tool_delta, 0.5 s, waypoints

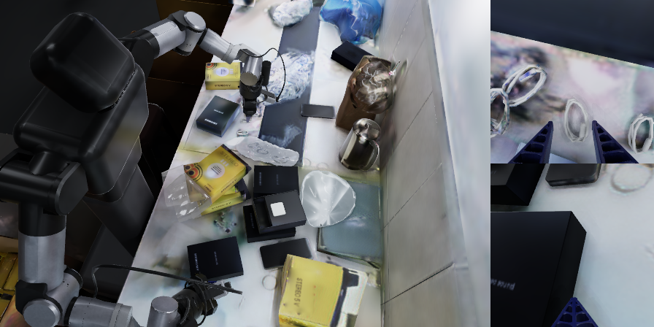R -83 1117 274, 49 67 56, 42 37 -83, 0. L 11 1135 989, 0 100 0, 5 0 -100, 37. Camera 1159, 0 84 55, 100 0 0

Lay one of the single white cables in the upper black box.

R500500500500500500500 L502501512500501500499
